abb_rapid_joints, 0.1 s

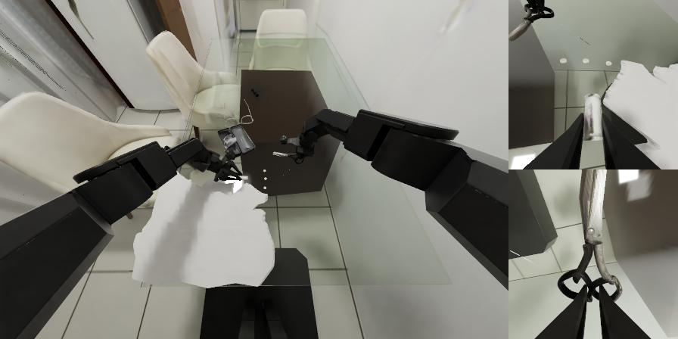R joints -58 14 82 -29 -34 52 43, 640 -184 16, 0 -1 -100, 98 -20 0, 14. L joints 45 -19 -65 37 -2 -67 30, 531 90 20, -17 -82 -54, -98 9 16, 20. Torso joints 20. Base. Camera 220 25 609, 51 0 -86, 1 -100 0
T_ROB_R: MoveAbsJ [-57.8,14.1,81.5,-29.4,-33.5,51.6,43.4], vmax, fine, tool0;
T_ROB_R: g_MoveTo 13.7;
T_ROB_L: MoveAbsJ [44.6,-19.5,-65.2,37.3,-2.0,-67.3,29.8], vmax, fine, tool0;
T_ROB_L: g_MoveTo 20.2;
Set_torso [20.0];
Set_base [0.0,0.0,0.0];

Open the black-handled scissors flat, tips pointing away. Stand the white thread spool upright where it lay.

T_ROB_R: MoveAbsJ [-57.8,15.3,81.4,-32.1,-35.9,51.5,47.7], vmax, fine, tool0;
T_ROB_R: g_MoveTo 0.0;
T_ROB_L: MoveAbsJ [45.0,-19.5,-63.5,38.3,1.5,-69.5,24.2], vmax, fine, tool0;
T_ROB_L: g_MoveTo 7.8;
